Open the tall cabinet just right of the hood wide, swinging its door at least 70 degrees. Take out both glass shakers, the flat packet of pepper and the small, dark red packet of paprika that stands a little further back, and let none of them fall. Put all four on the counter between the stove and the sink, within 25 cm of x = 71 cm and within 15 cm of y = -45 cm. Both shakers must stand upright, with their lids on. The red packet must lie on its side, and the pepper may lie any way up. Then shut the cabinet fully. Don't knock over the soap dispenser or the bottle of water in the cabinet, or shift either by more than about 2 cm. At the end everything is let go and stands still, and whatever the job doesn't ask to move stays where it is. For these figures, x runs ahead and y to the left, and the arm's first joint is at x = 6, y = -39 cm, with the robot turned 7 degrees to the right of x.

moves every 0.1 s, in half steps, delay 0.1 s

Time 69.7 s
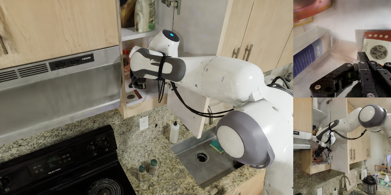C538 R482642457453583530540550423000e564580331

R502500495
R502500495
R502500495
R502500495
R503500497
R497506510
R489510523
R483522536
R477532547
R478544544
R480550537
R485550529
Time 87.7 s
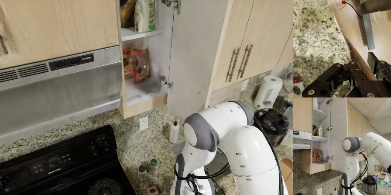C538 R562777382507600495509495401026e557608361

R629312544502522510484
R619310545500520513491
R600300546501518515485
R584294548502516516491
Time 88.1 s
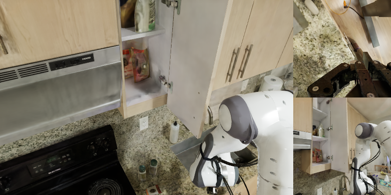C538 R582753389502600497496497400007e576587347

R556284547505512519494
R532278546506510521500
R504276545507506525500
R484274549508504527500
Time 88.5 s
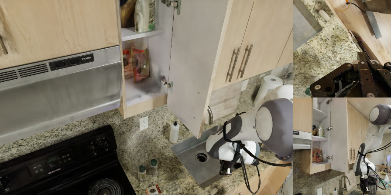C538 R592724396494600499488499401000e585573321

R469274550509504529500
R459276549507504531500
R451278552508504533500
R447280554508504533500
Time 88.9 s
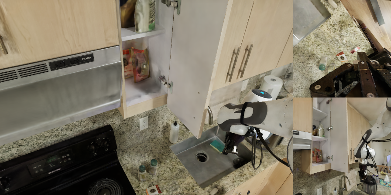C538 R590693403483599504485502401000e588570297

R446280554506504534500
R444280557506504534500
R445280559506504534500
R445280559506504532500
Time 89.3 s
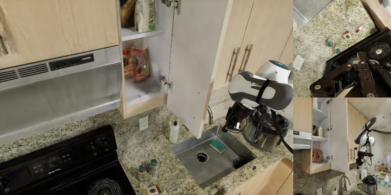C538 R584663409471595510483505402000e590571287

R445280559504504533500
R445280559504502533500
R434296559500496534500
R422312559498490535500
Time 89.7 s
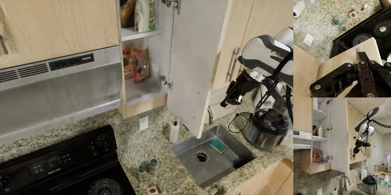C538 R577632415458590515479507402000e592571286

R410350557495482532500
R401380556491478529500
R414418549491478522500
R427440544492480518500
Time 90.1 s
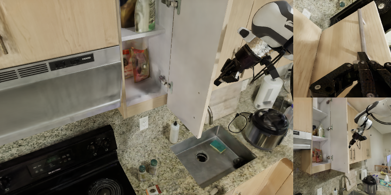C538 R566611419445582512484504401000e593571292

R453460534494484513500
R471470526496488508500
R484474519498490507500
R487474516500492506500
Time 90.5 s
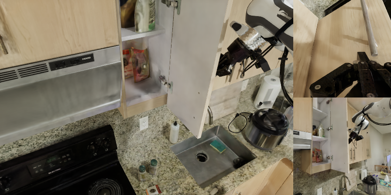C538 R560608422441580507488500401000e592570299

R486474514500492506500
R485476512500492506500
R488480513501492504500
R492486514
